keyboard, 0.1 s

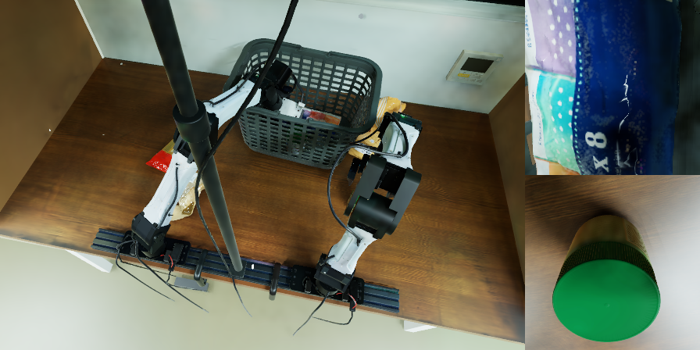R 309 839 442, -4 100 -8, 92 0 -40, 106. L 67 871 768, 32 88 36, -31 46 -83, 101. Camera 963, 0 86 50, 100 0 0

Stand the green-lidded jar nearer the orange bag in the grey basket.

R> f12 s1 L> a2 r11 s2
